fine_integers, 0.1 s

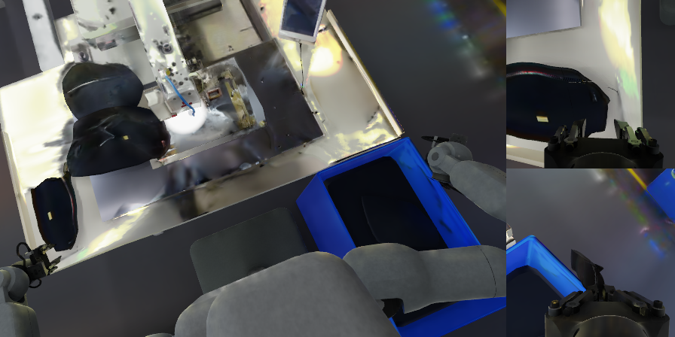R 155 -751 125, -1 -53 -85, -64 -65 41, 9. L 383 607 39, 34 -1 -94, -94 3 -34, 45. Camera 141 -29 1187, 23 -9 -97, -37 -93 0
15508,-75111,12452,24523,-8894,2432,904,38276,60743,3894,-19960,20683,-3651,4475

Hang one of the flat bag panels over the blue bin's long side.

17122,-72174,11265,24249,-9870,3370,0,38274,60758,3903,-19968,20677,-3644,4510
